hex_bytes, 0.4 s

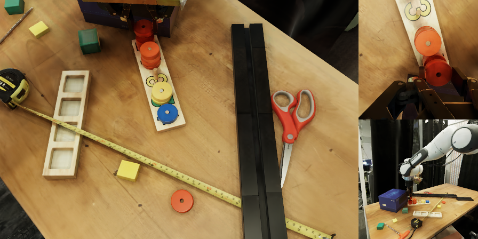R -76 494 453, -1 100 -1, -100 0 7, 36. Camera 568, -2 89 46, 100 2 0

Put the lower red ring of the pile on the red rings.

809801827800800800FF7
